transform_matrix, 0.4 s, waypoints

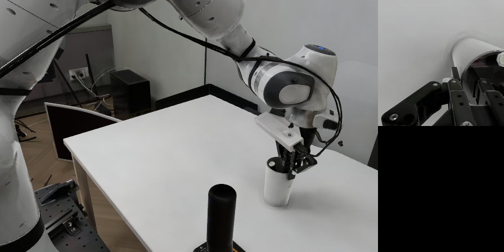R 634 -183 126, 1 6 -100, 27 96 6, 14. Camera -14 -527 630, 57 68 -47, 77 -64 0
matrix: -0.964 0.267 0.011 0.634 0.267 0.962 0.062 -0.183 0.006 0.063 -0.998 0.126; gripper: 0.014

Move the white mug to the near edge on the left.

matrix: -0.964 0.266 0.017 0.641 0.267 0.962 0.063 -0.185 0.001 0.065 -0.998 0.120; gripper: 0.000
